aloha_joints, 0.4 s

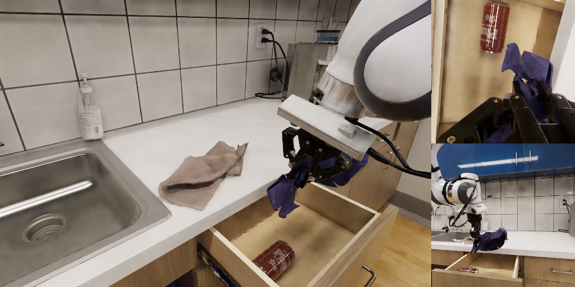R joints 4 -1 -4 -149 6 163 73, 512 6 264, 28 5 -96, 95 15 29, 23. Camera 282 413 542, 71 -58 -41, -64 -77 -1
[0.076, -0.026, -0.067, -2.593, 0.110, 2.848, 1.269, 0.27]

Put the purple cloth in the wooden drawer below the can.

[0.092, 0.065, -0.046, -2.639, 0.363, 2.978, 0.941, 0.00]
